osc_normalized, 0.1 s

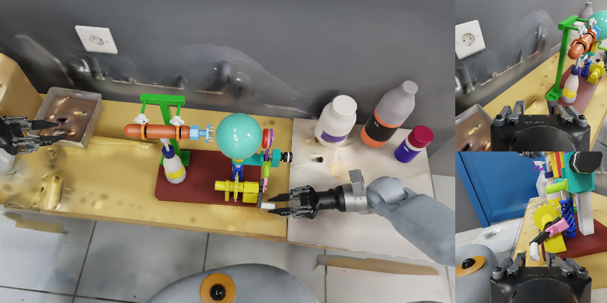R 369 -195 51, 21 93 -29, 92 -29 -26, 34. L 602 295 255, 28 -77 -57, -94 -34 0, 40. Camera 84 -4 991, 45 -10 -89, -23 -97 0

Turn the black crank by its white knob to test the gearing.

[-0.001, 0.012, -0.003, 0.000, 0.000, 0.000, 0.35, 0.000, 0.000, 0.000, 0.000, 0.000, 0.000, 0.21]
